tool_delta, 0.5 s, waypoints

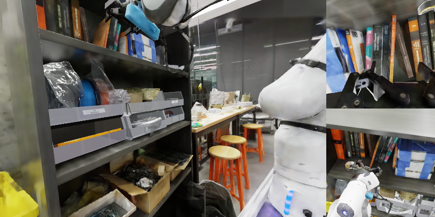R -185 -295 577, -80 20 57, -61 -25 -75, 88. Camera 325, 0 10 100, 100 5 0

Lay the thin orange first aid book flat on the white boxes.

R496505593500500501500
